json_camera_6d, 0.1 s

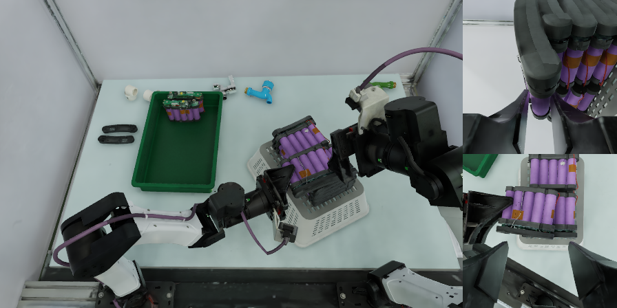R 235 4 716, -35 -21 91, 88 -40 24, 71. L 141 49 848, 92 -34 21, 3 59 81, 24. Camera 963, -6 -54 -84
{"right": {"position": [0.235, 0.004, 0.716], "rotation": [-0.314, -0.891, -0.327, 0.884, -0.400, 0.243], "gripper": 0.071}, "left": {"position": [0.141, 0.049, 0.848], "rotation": [0.392, 0.735, -0.553, 0.033, 0.590, 0.807], "gripper": 0.024}}

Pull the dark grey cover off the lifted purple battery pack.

{"right": {"position": [0.201, -0.034, 0.702], "rotation": [0.024, -0.976, -0.218, 0.949, -0.046, 0.311], "gripper": 0.072}, "left": {"position": [0.116, 0.031, 0.806], "rotation": [0.381, 0.733, -0.564, 0.071, 0.585, 0.808], "gripper": 0.000}}
